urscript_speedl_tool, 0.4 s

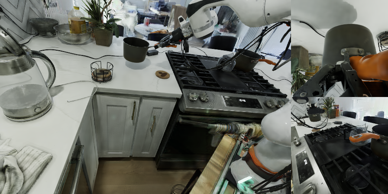R 114 295 888, -77 62 14, -18 0 -98, 29. Camera 472, 9 62 78, 99 -15 0

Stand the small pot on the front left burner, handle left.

speedl(in_tool([-0.001, 0.000, 0.000, 0.00, 0.00, 0.00]), a=5)
rq_move(254)
